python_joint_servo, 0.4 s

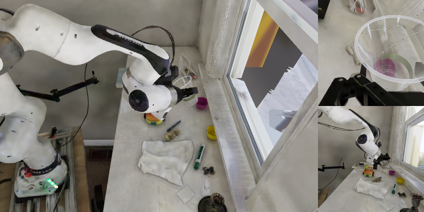R joints -18 -3 14 -132 96 149 24, 638 19 117, 72 47 -51, 69 -49 53, 75. Camera 300 -603 742, 22 67 -71, 95 -32 0
arm.servo_j([-0.319, -0.048, 0.248, -2.300, 1.682, 2.594, 0.422])
arm.gripper.move(0.075)

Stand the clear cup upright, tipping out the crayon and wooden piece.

arm.servo_j([-0.299, 0.015, 0.260, -2.297, 1.684, 2.619, 1.059])
